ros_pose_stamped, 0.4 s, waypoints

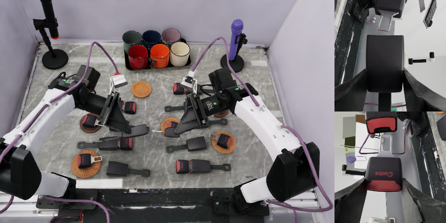R 171 -59 271, -30 93 -21, 40 -7 -91, 50. L 163 92 271, -24 -95 -19, -39 -9 92, 49. Camera -165 12 963, 49 -4 -87, 2 -100 6
right_pose: {position: {x: 0.1711, y: -0.0585, z: 0.2712}, orientation: {x: -0.732, y: -0.260, z: -0.017, w: 0.629}}
right_gripper: {position: 0.0501}
left_pose: {position: {x: 0.1631, y: 0.0915, z: 0.2713}, orientation: {x: 0.736, y: -0.231, z: 0.036, w: 0.635}}
left_gripper: {position: 0.0485}

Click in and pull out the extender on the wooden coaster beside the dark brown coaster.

right_pose: {position: {x: 0.3203, y: -0.0165, z: 0.1949}, orientation: {x: -0.717, y: -0.407, z: -0.217, w: 0.522}}
right_gripper: {position: 0.0075}
left_pose: {position: {x: 0.3148, y: 0.1367, z: 0.1988}, orientation: {x: 0.733, y: -0.372, z: 0.236, w: 0.518}}
left_gripper: {position: 0.0042}
